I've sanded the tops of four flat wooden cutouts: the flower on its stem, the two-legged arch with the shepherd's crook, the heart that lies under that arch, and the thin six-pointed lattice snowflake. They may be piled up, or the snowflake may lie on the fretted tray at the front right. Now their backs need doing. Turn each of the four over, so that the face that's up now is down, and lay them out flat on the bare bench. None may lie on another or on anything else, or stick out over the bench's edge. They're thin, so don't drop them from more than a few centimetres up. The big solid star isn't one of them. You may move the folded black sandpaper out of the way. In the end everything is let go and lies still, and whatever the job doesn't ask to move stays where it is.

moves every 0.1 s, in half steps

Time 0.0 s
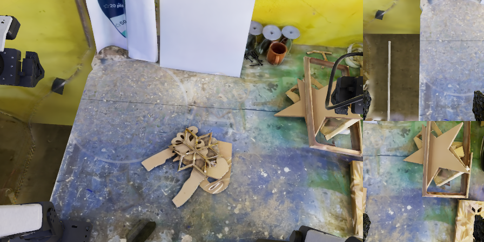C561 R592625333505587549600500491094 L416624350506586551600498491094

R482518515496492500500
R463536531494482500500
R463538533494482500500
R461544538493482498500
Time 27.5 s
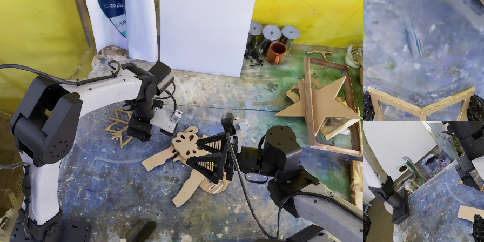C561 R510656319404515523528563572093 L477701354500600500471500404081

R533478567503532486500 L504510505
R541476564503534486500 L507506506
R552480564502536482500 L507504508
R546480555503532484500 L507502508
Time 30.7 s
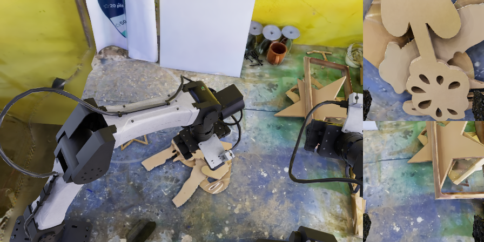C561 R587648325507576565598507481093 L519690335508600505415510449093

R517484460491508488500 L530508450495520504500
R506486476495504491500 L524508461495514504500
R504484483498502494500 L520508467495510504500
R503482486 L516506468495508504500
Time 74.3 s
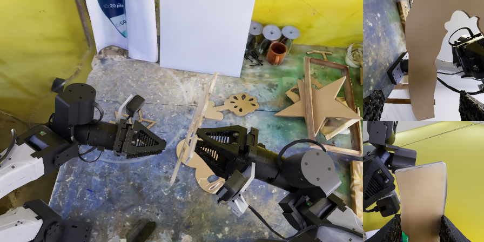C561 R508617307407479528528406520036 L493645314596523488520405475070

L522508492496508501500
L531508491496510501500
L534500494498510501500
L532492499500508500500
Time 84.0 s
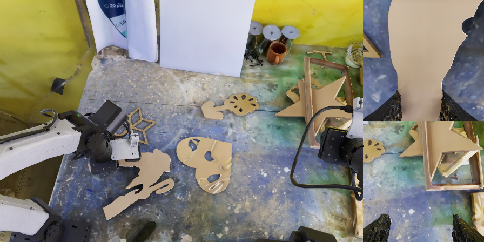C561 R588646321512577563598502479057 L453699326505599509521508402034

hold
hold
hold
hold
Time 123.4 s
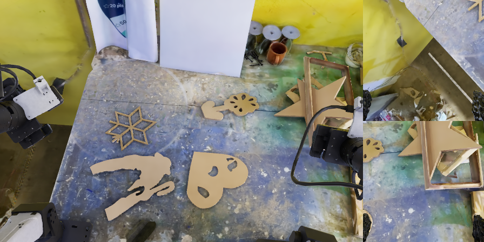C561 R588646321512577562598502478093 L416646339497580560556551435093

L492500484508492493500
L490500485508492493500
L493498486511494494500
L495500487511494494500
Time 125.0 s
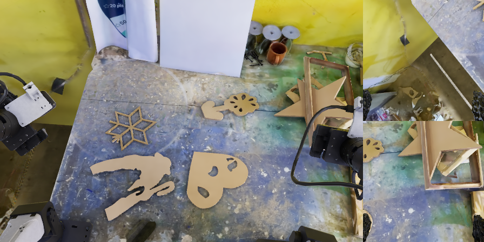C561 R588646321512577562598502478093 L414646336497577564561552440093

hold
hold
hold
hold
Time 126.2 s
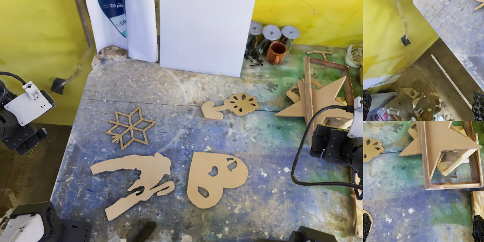C561 R588646321512577562598502478093 L414646336496577564561553441093

hold
hold
hold
hold
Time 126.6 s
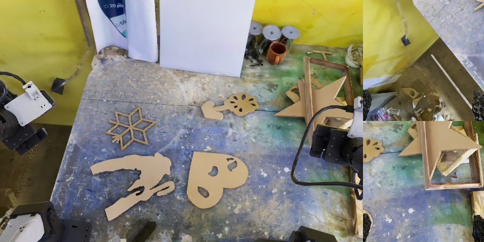C561 R588646321512577562598502478093 L414646336496577564561553441093

done
